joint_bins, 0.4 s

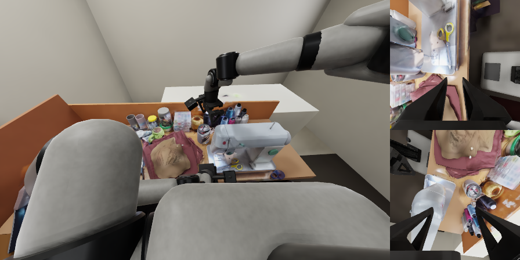R joints -94 28 -83 -98 16 35 -69, 473 -7 327, 1 0 -100, 92 39 1, 88. L joints -18 52 -89 -145 -24 63 -2, 271 -27 141, 43 -44 -79, -89 -6 -46, 31. Torso joints 659. Base. Camera 63 62 654, 70 -1 -72, -1 -100 0

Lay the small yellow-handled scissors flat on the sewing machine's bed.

128 128 128 128 128 128 128 254 122 130 126 127 138 126 134 93 128 128 128 128
